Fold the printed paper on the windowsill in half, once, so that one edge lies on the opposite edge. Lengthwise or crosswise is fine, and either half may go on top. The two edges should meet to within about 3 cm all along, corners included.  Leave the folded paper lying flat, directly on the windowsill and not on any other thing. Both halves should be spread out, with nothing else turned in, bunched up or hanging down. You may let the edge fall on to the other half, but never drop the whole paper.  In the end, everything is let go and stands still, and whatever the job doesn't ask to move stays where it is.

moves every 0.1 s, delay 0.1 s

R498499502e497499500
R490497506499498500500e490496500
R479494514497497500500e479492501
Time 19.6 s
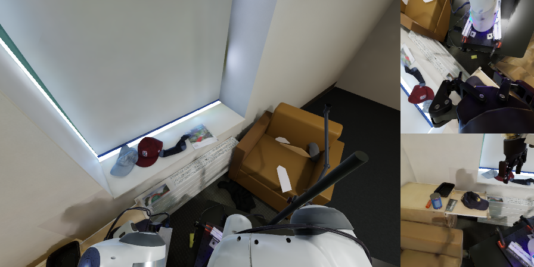C547 R461692275523594524487528405089e562597252

R464491526496495500500e463487502
R449488542494493499500e446483506
R437488559493491499500e430480512
R428492577492490499500e416481522
R424497596492489499500e406484534
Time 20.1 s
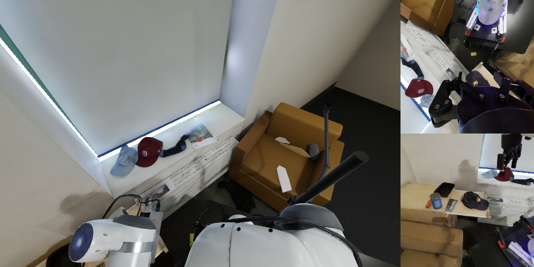C547 R450689286520596521493523403089e551594253

R425504616492488498500e401491547
R445506589494491498500e423496540
R450512604495491498500e424503550
R457518624496489499500e427512561
R467512599498491500500e445511549
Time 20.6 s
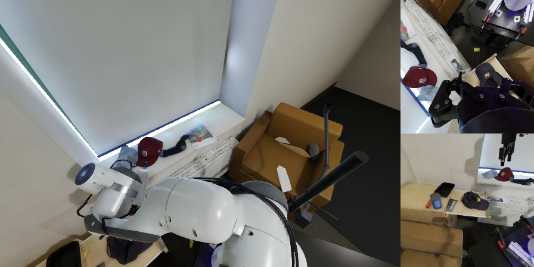C547 R431691322518597515504515401089e524591265

R478521624498491500500e444520561
R491531644499490499500e446529573
R494525616500491500500e459526560
R511537639499491499500e462536575
R529548651499489498500e469547584
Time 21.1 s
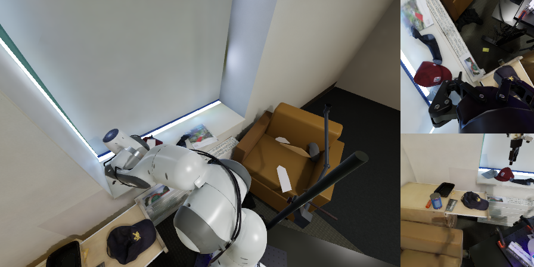C547 R430699367517597515513512402089e508598286

R521536616500491498500e477539565
R540546628501491498500e484549573
R559554633501490496500e492557576
R545540602502491497500e496546557
R564548608502491496500e503554561
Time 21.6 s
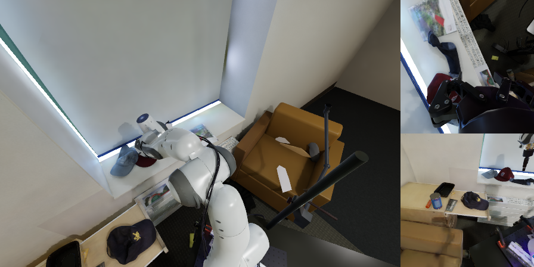C547 R448716412520597515523511403089e503611310

R577554605502490495500e510560561
R558539580502491496500e508548545
R571545580501491496500e514553546
R576546575501491495500e518556543
R582547572501490494500e521558540
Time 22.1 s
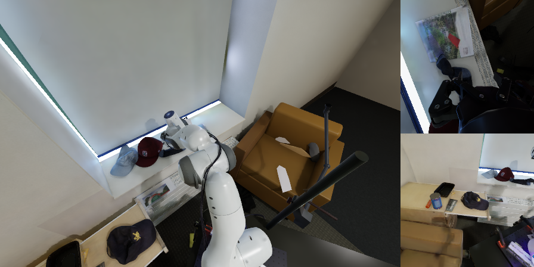C547 R477735442524596517532509406089e507628328

R580546564502491494500e522556536
R565539551502492495500e519549528
R541525536502494496500e513537519
R517511524502495498500e505524511
R501500517502496499500
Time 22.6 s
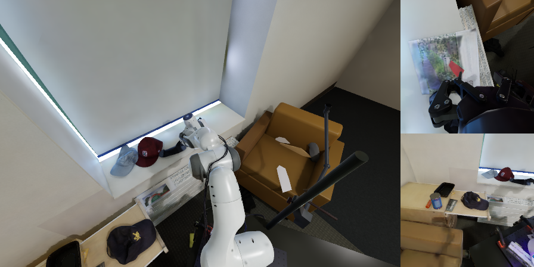C547 R506751458529594518539505408089e515643339

R495495512502497500500
R495495510502497500500
R496496508
R497498507
R497499506
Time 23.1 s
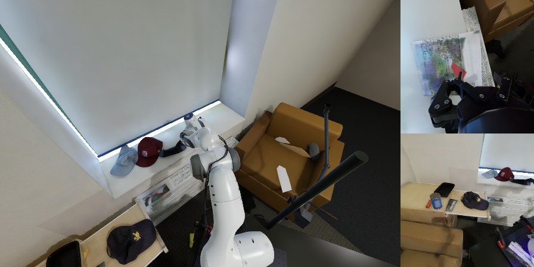C547 R506750460529594519541506409089e515645340

R498500504
R499501503
hold
hold
hold
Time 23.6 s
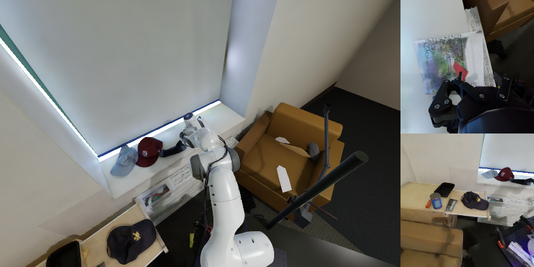C547 R505750462528594520542507409089e515646340

hold
hold
R502502499500500499460
R503505498500500499460
R503506497500500500460
R503508496500500500466
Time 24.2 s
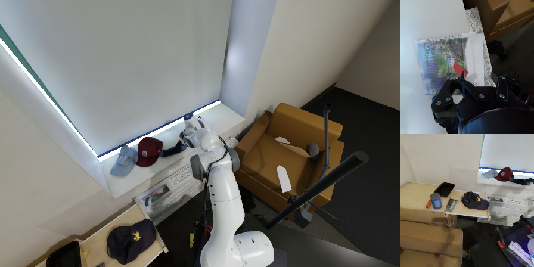C547 R505750462528594520542507410077e515646340

R503509495500500500476
R504509495499499500485
R504509494499499500494
R505509493
R505508493
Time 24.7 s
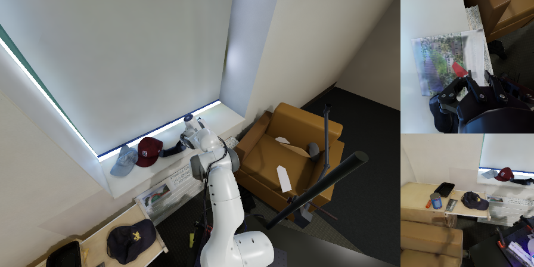C547 R505753462528594521543507410043e515648340

R505509492
R505509492
R505508492500499500500
R505509491
R506509491
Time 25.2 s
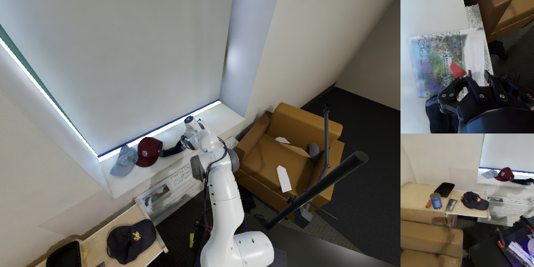C547 R506756461528594521544507410043e515648341

R505508491
R505507492
R504507492
R503507493
R503508493
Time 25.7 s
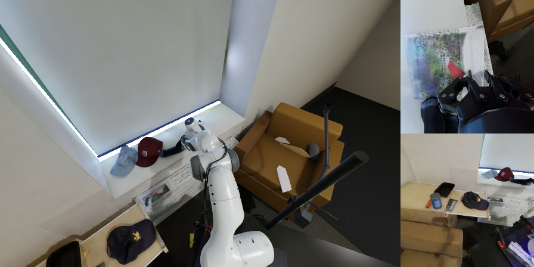C547 R506759460529593522545507411043e515649341

R503508494
R503508494
R503508495
R503509494
R503511494
R503513494
R500500500500500500500
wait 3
R500498499
R500496499
R500496499
R500496499
R500497498
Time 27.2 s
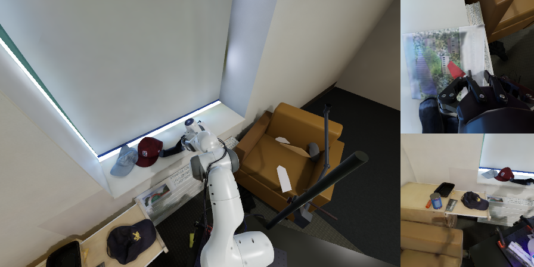C547 R506760461529593522546507411043e515649341

R500497498
R500497498
R500497498
R500498498
R500498497
R500498497
R500498497
R501498497
R501498497
R501498497
R501499497
R502500497
R502501497
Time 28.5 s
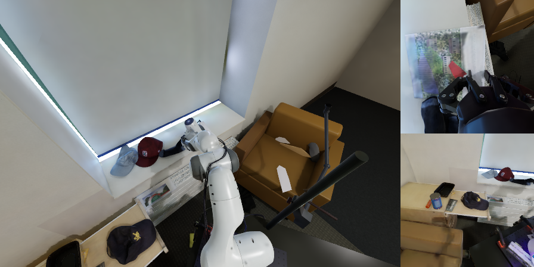C547 R506759461528593522546507411043e515649341

R501501497
R501501498
hold
hold
hold
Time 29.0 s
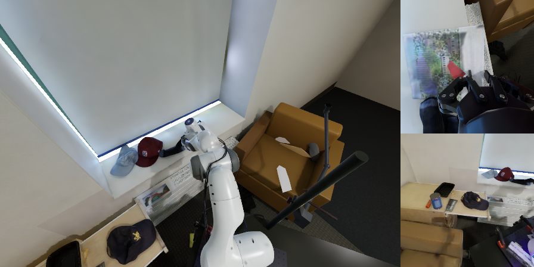C547 R506759460528593522546507411043e515649341

hold
R501499497
R503500495
R505500493
R504500494
R503499497
hold
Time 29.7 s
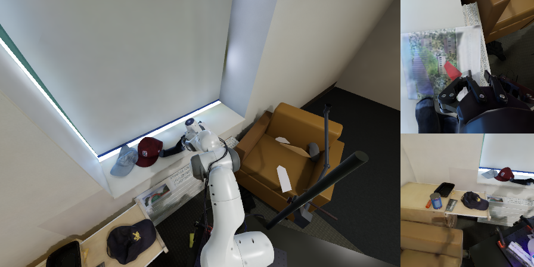C547 R508759458529594520546505411043e515647340

R499500502
R499501503
R498501504
R499501504
R500501503
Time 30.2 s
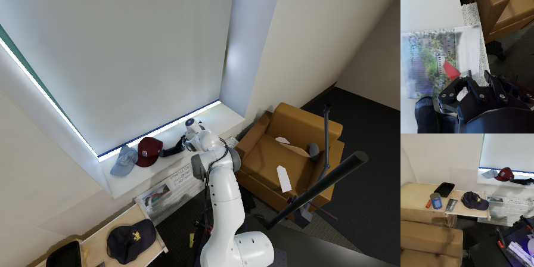C547 R508759457529594520546505411043e516646340

R500500502
hold
R500500501501501500460
R501500501500501500460
R501500500500501500460
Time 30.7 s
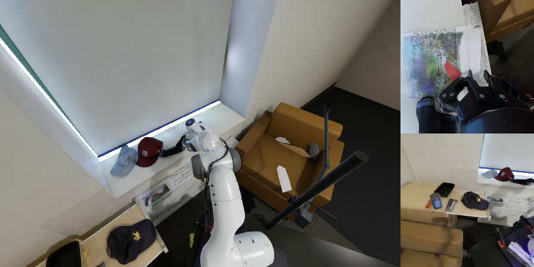C547 R508759458528594522546507412035e516646340

R501500500500501499470
R501500500500500499480
R500500500500500499489
R500500500500500500492
R500500500500500500492
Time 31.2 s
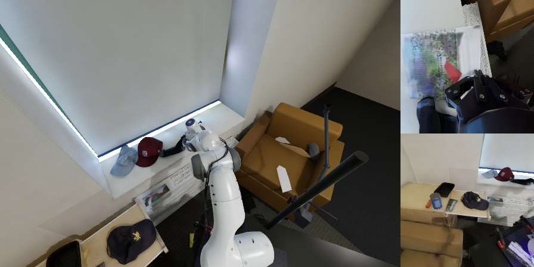C547 R508759458528593522546507411009e516645340

R500500500500500500492
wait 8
R512483497505502501492
R524466494511504502492
R529448499517504503492
R529435500519503504492
R511436512520500506492
R493443522521498507492
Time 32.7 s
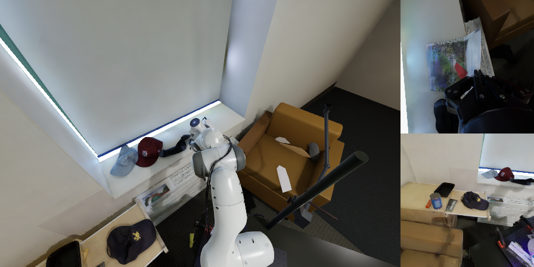C547 R516746463526589537542524413009e518636336

R479461530519496507492
R473478535516495507492
R473490537514495506492
R475500544514495506492
R476506552515495507492
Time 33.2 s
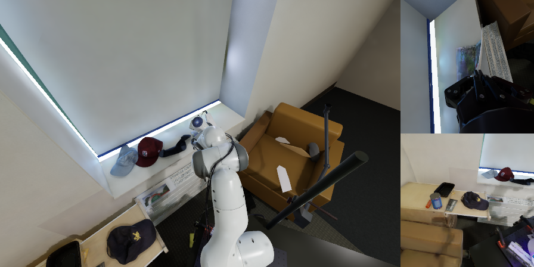C547 R510731472516581557543546422009e518631333

R476511555515494507492
R476520556515495508492
R477525555514495508492
R480528553514496509492
R485523543511497507492
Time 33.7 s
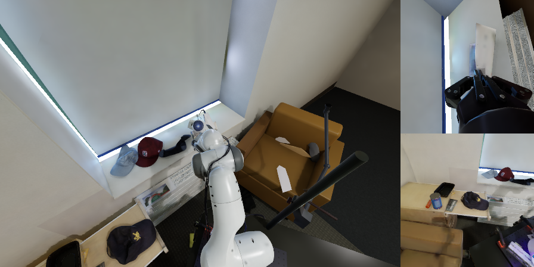C547 R503734484507573568543560432009e518642339

R488522537510498507492
R491520532509499507492
R494524526507499507492
R496526522506499507492
R498527518504500506492
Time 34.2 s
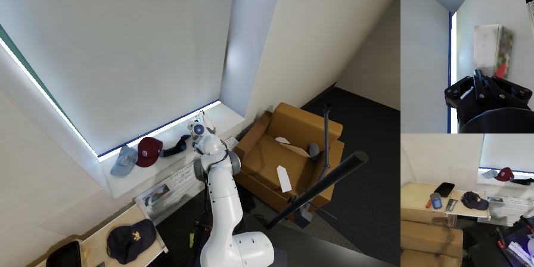C547 R497739495499564577541570442009e519659344

R500528514503500505492
R499522514504500504492
R499514515505499504492
R500510515505499504492
R500507515505499504492
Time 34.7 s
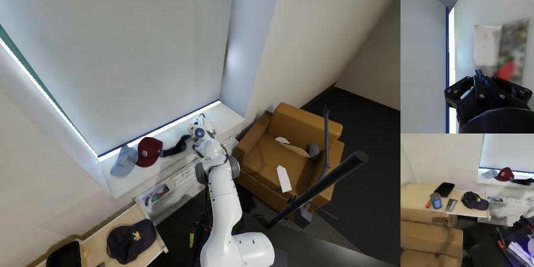C547 R496747497496563578538573443009e520670345

R502504513504499503492
R503502511504499502492
R504501510503499501492
R505500509
R505500508
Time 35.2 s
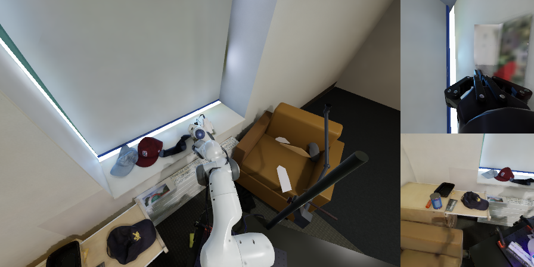C547 R495748499495561579536575445009e521675345

R506501507
R505500507
R503497506
R501493506
R499493504
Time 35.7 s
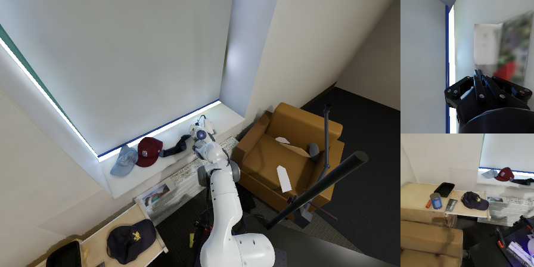C547 R497750500494560580536576446009e522679345

R498494502
R498497500
hold
R499501498
R499501498
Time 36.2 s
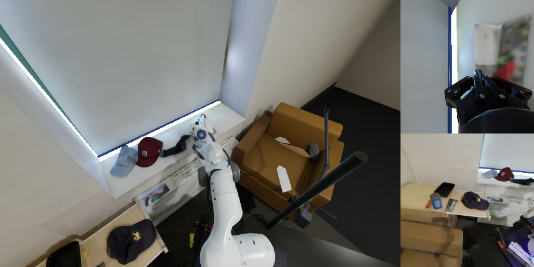C547 R496748501494559581536577447009e522680345

R499501498
R499501498
R499501498
hold
hold
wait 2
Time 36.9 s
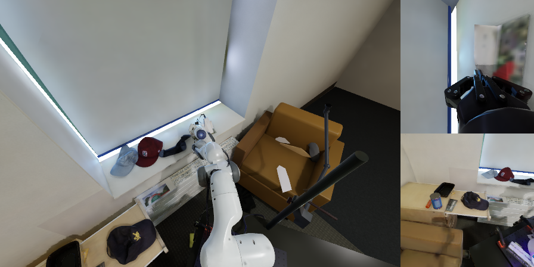C547 R496748501494559580536576447009e522680345

hold
R501500499500501500523
R501499499500501500523
R501499500500501500522
R500499500500501501513
hold
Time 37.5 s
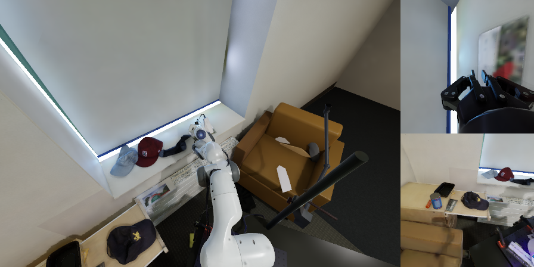C547 R496748501494559580537576447030e522680345

hold
hold
hold
hold
hold
